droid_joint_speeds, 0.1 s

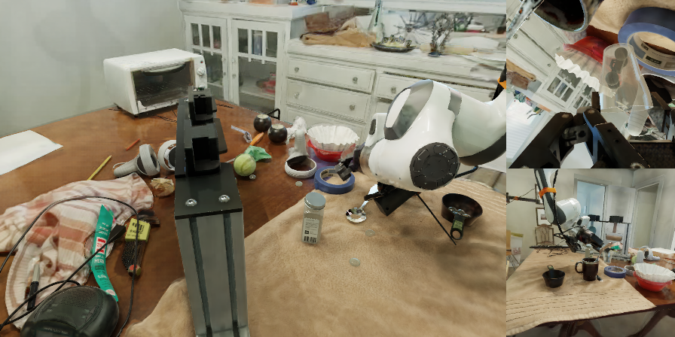R joints -1 16 -5 -139 -116 131 120, 547 -193 110, 51 -74 -44, 52 67 -52, 51. Camera 391 529 499, 45 -73 -52, -86 -52 -1

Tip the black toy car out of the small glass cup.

[-0.08, 0.19, -0.08, 0.29, -0.19, 0.16, -0.45, 0.42]
